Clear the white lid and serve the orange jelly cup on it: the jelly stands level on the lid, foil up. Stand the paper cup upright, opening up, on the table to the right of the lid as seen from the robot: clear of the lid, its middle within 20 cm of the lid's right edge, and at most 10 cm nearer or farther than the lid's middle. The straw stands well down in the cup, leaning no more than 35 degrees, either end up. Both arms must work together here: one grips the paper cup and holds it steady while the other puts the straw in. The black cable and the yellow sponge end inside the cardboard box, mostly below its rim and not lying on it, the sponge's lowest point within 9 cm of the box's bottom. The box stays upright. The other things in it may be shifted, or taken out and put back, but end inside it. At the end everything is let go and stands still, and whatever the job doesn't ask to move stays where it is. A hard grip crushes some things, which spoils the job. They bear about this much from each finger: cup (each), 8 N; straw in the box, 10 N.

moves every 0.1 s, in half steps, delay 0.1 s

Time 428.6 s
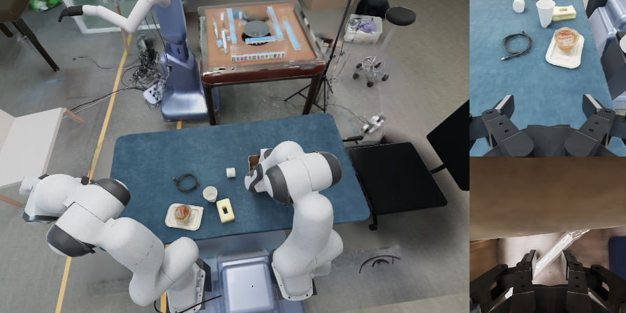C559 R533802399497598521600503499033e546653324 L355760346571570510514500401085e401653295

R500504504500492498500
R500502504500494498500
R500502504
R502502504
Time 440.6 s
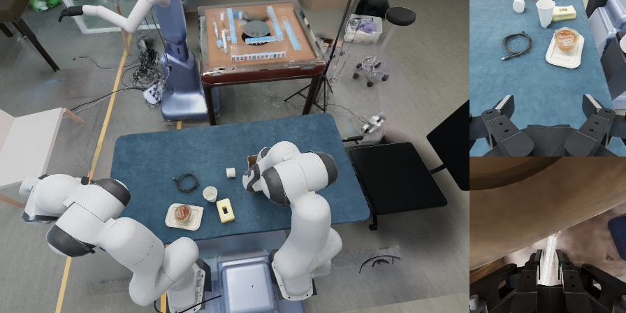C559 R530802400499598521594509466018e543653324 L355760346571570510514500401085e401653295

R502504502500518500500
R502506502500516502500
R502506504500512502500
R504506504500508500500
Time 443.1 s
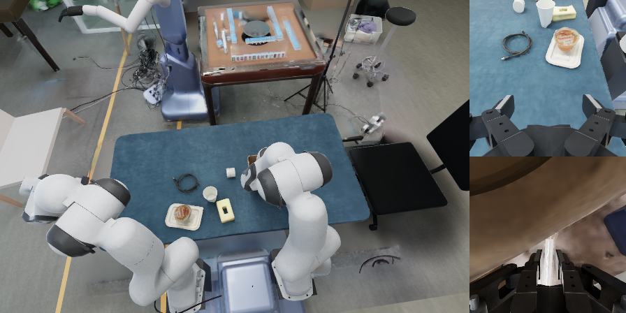C559 R531803401501598522590509457018e540654324 L355760346571570510514500401085e401653295

hold
hold
R498502498
R498502498
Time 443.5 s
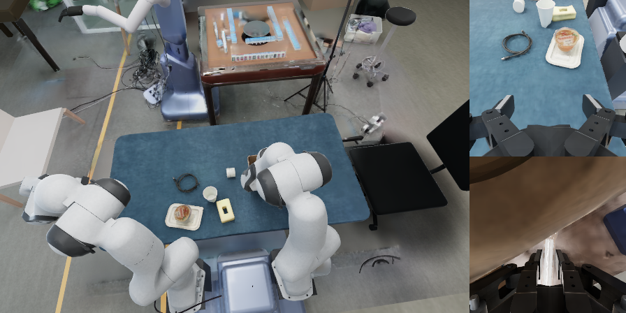C559 R531803401501597522589509456018e540654324 L355760346571570510514500401085e401653295

R498502498
R498502498
R498502498
R498502498
R498502498
R498502498
R498502498
R498502498
R498502498
R498502498
R498504498
R496504498
R496504498
R496504498
R496504498
R496504498
R496504498
R496504498
R496504498
R496504498
R496504498
R496504498
R496504498
R496504498
R496504498
R496504498
R496504498
R498504498
R498502498
R498502498498500500493
R498502498498500500493
R498502498498500500493
R494498497
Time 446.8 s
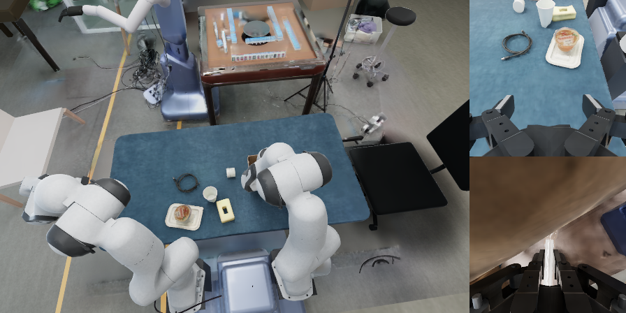C559 R532803401501597522589509456011e540654324 L355760346571570510514500401085e401653295

R494498497
R494498497
R494498497
R496498500
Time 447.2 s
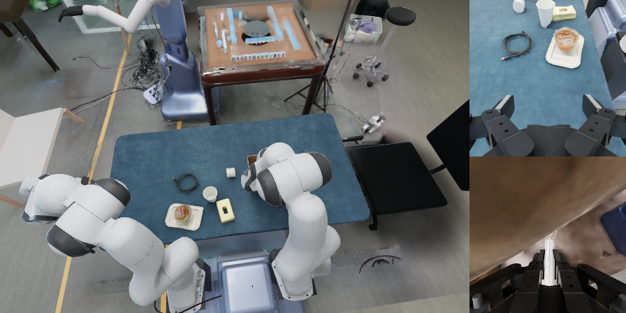C559 R531803401501597522589509456011e540654324 L355760346571570510514500401085e401653295

R496498500
R496498500
R496498500
hold
R498496500
R498492500
R498490500
R498486500
R500484500
R502480500502498500500
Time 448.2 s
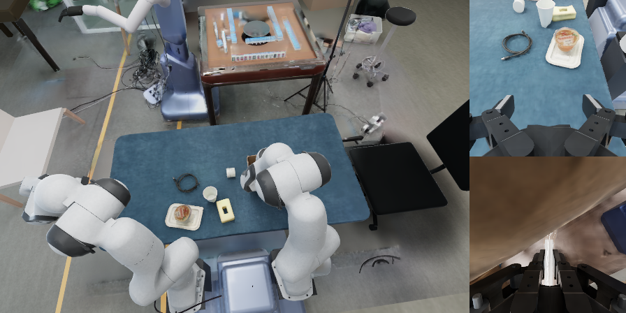C559 R530803400501598522589508456011e539654323 L355760346571570510514500401085e401653295

R504476502
R508474503
R512470503
R516468504
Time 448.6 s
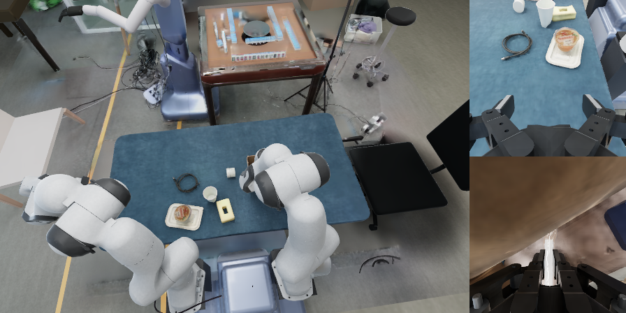C559 R529803400502598522590508457011e538654323 L355760346571570510514500401085e401653295

R516468504
R514468504
R512470503
R512472503
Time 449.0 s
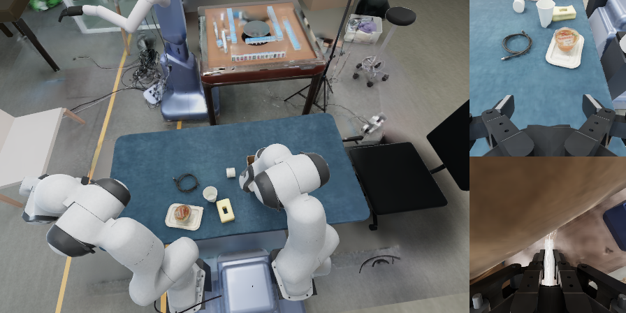C559 R529802400502598522590508456011e538654322 L355760346571570510514500401085e401653295

R514472504
R514472504
R512474501
R510480497
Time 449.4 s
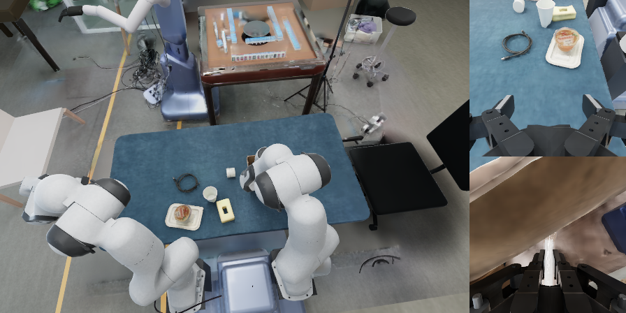C559 R530800401502597522590508457011e539653321 L355760346571570510514500401085e401653295

R506490497
R504498496
R502504498
R502506500
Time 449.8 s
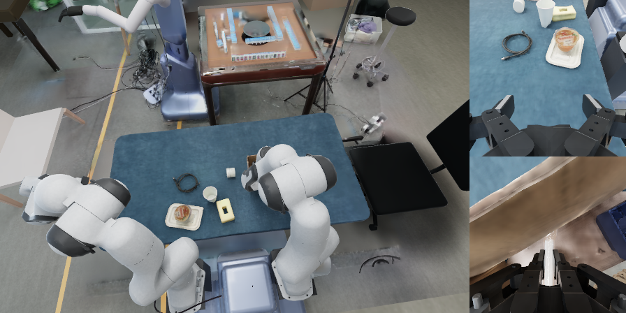C559 R531798400501597523590509457011e541651319 L355760346571570510514500401085e401653295

R500508502
R500506502
R500506502
R498506502
R498506502
R498506502
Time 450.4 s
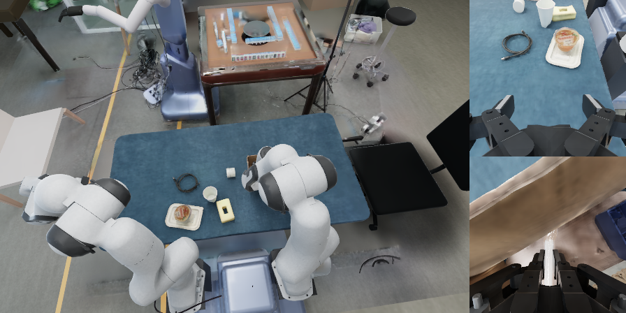C559 R531798400501597523590509457011e541651320 L355760346571570510514500401085e401653295

R500506502
R500506504
R500504504
R499502506
R499500506
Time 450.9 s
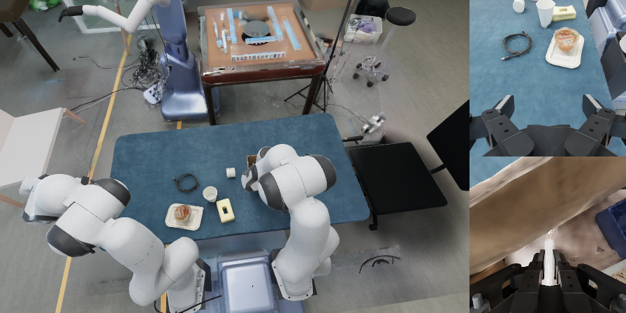C559 R531799400501598522590509457011e541651320 L355760346571570510514500401085e401653295

R499500506
R499500506
R499494506
R499490506
R499486506504500502500
R500482504
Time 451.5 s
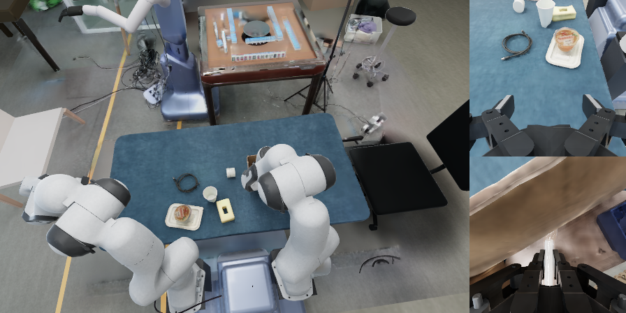C559 R531799401501597522590509457011e541651320 L355760346571570510514500401085e401653295

R502478504
R500474502
R500468502504500500500
R502464500
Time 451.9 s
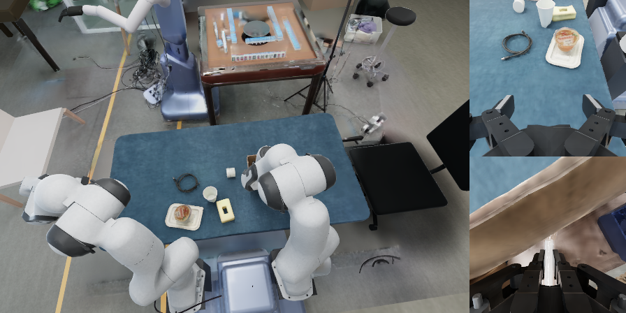C559 R531798402501597523590509458011e541651320 L355760346571570510514500401085e401653295

R498460498
R497460494504502504500
R495460489
R495460487
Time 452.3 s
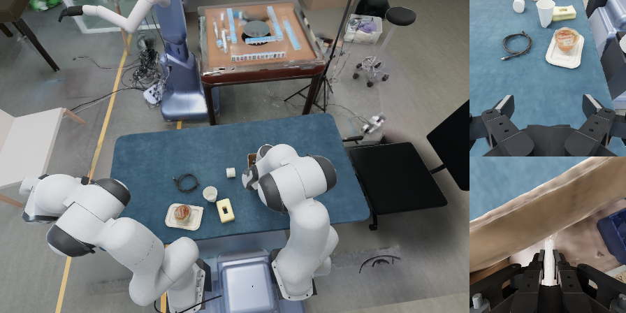C559 R531795403502597525590510458011e541650318 L355760346571570510514500401085e401653295

R496458483
R496458481502502504500
R494460479
R495462477
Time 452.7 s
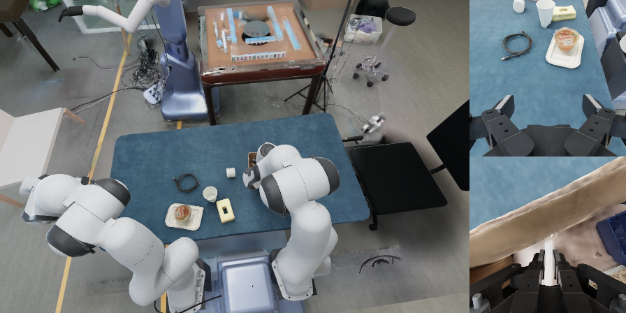C559 R531792405502596527591510459011e542649316 L355760346571570510514500401085e401653295

R495470475500504504500
R495478475498504504500
R495484473497504506500
R495486473495504505500
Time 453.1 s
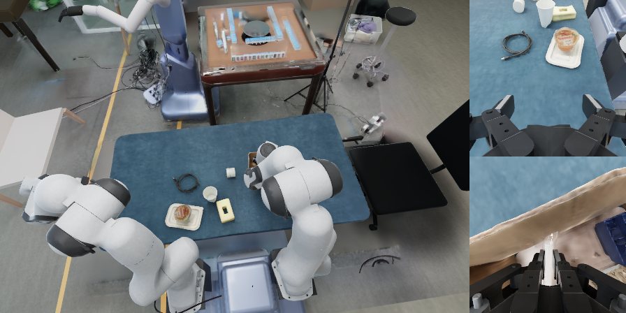C559 R531790405502596528591510459011e543648314 L355760346571570510514500401085e401653295

R495488475495504505500
R495488475495504505500
R497488477
R496490481
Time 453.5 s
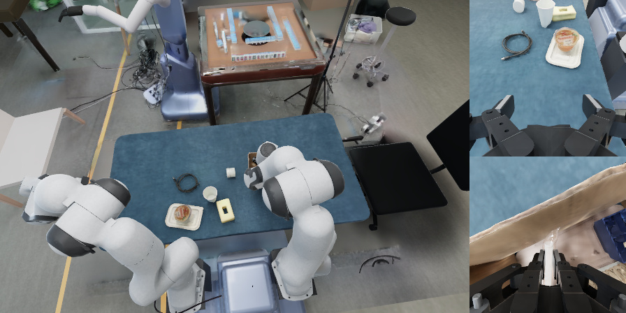C559 R531789403501596527590511458011e544647313 L355760346571570510514500401085e401653295

R497494488
R498498496
hold
R500504504
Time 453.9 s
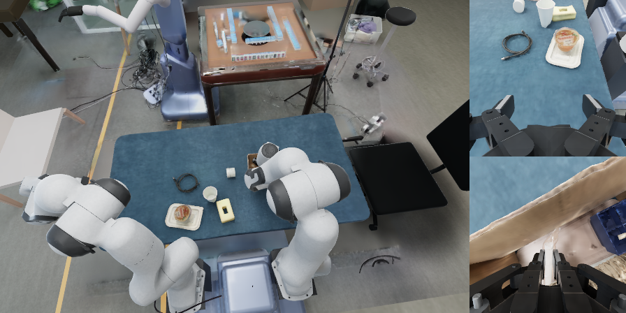C559 R531787401499597526590512457011e546646311 L355760346571570510514500401085e401653295

R500504504
R500504504
R501504506
R501506506
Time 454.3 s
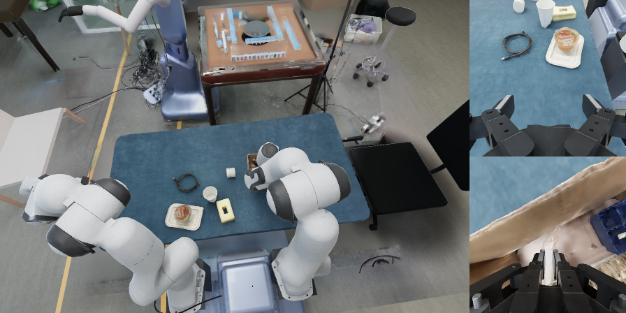C559 R531787401499597526590512457011e546646311 L355760346571570510514500401085e401653295

R501506506
R501506506
R501506506
R501500506
R501496506
R499490508
